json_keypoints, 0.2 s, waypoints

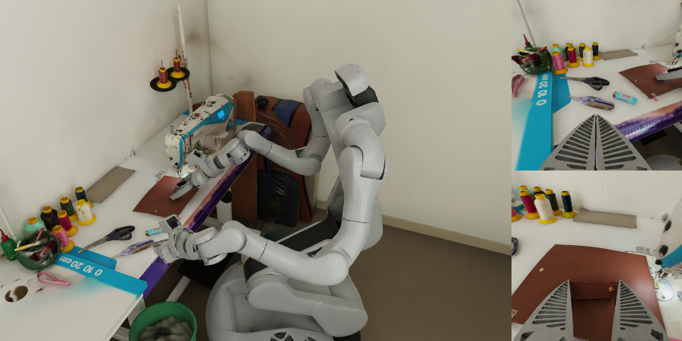R 414 -293 32, 73 -22 -64, -30 -96 -1, 81. L 477 87 95, 52 -64 -56, -78 -63 0, 0. Base. Camera 307 1094 1057, -13 -81 -56, -99 16 0
{"right": {"points": [325.8, -266.3, 109.3, 428.8, -244.9, 32.7, 399.1, -341.0, 32.0]}, "left": {"points": [414.9, 163.9, 162.7, 469.5, 80.2, 95.4, 485.1, 92.8, 95.5]}, "base": [0.0, 0.0, 0.000]}

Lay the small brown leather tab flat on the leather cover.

{"right": {"points": [327.2, -265.4, 106.4, 429.8, -245.3, 29.8, 400.8, -339.0, 29.1]}, "left": {"points": [414.9, 163.8, 162.6, 469.5, 80.2, 95.3, 485.1, 92.7, 95.4]}, "base": [-0.2, -0.1, 0.000]}
